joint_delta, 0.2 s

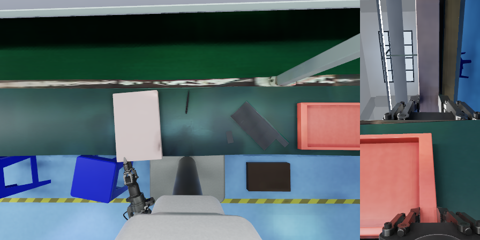R joints -111 23 52 40 56 0 -52, 210 -823 31, 57 0 -82, -1 -100 0, 27. L joints 112 -75 -12 -79 56 23 -72, 136 285 21, 97 26 -2, -2 -1 -100, 30. Camera 296 0 849, 2 4 -100, -1 -100 -4

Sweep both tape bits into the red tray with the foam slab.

R351524624595514490525473 L543549507410503493551470
